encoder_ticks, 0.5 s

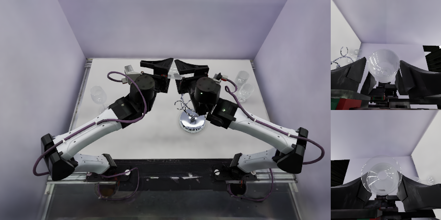R joints 59 73 70 0 48 91, 297 -11 421, 98 19 -5, -4 -2 -100, 68. L joints -54 68 67 -3 -38 -92, 299 30 417, 96 -27 -5, 5 -2 100, 86. Camera -203 58 957, 51 -3 -86, -1 -100 3
2719,2874,2848,2043,2594,3085,68,1431,2823,2815,2018,1612,996,86

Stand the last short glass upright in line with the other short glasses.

2719,2874,2848,2043,2594,3085,54,1434,2823,2816,2024,1618,998,83
